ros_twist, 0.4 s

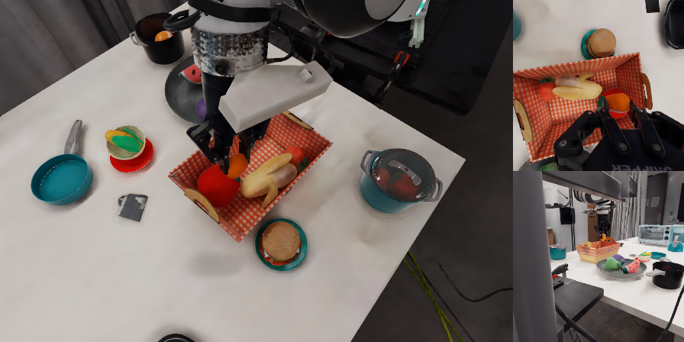R 651 -36 148, 26 14 -95, 92 -32 21, 36. Camera 811 119 550, -37 -26 -89, -56 83 0

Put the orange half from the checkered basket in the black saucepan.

twist: {linear: {x: -0.066, y: -0.127, z: 0.004}, angular: {x: -0.03, y: 0.08, z: -0.08}}
gripper: {position: 0.000}
